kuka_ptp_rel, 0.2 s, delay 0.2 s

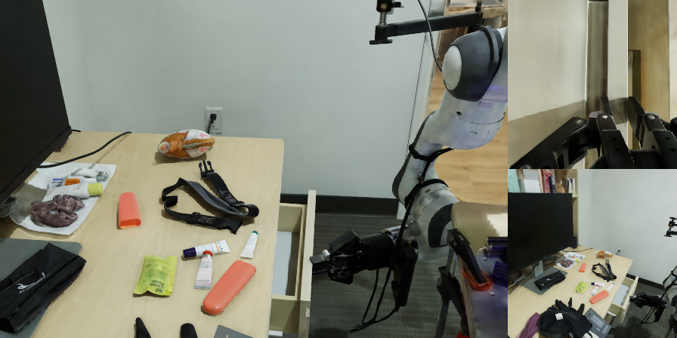R joints -74 93 2 -79 75 89 -81, 372 -300 -113, 86 52 1, -1 0 100, 22. Camera 315 563 631, 18 -84 -51, -98 -21 0

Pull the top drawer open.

PTP_REL {A1 -0.33, A2 -0.04, A3 0.35, A4 -0.13, A5 -0.36, A6 0.32, A7 0.02}
GRIP(0.3)
